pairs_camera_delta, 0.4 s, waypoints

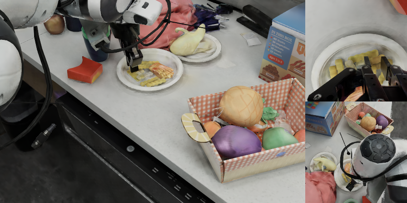R -54 -99 997, 8 64 77, -38 -69 61, 22. Camera 632, 0 -74 -67

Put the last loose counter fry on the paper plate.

position x=-3 y=-14 z=-22 rotation rx=+0.0 ry=-0.1 rz=+0.0 grip=+1
